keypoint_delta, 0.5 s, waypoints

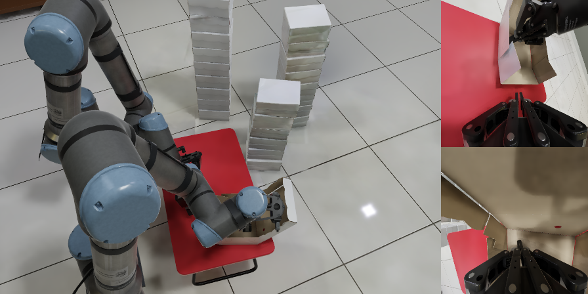R 74 1073 547, 0 93 37, 2 37 -93, 1. L -97 1051 543, 34 76 -55, 0 -58 -81, 7. Camera 1088, 0 80 60, 100 0 0

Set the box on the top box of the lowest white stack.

R500500500499501495499498503 L513517473509508517509499507
